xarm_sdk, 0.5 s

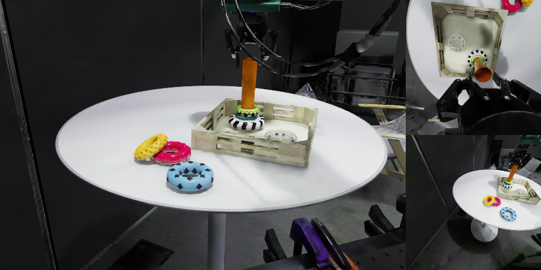R 723 -55 176, -1 0 -100, 57 82 -1, 63. Camera -159 380 366, 88 -30 -38, -32 -95 1
arm.set_servo_cartesian([723.1, -55.0, 175.8, -179.7, -0.6, 144.9])
arm.set_gripper_position(610)

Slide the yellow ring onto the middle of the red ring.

arm.set_servo_cartesian([721.6, -53.7, 178.7, -179.8, -0.6, 145.0])
arm.set_gripper_position(640)
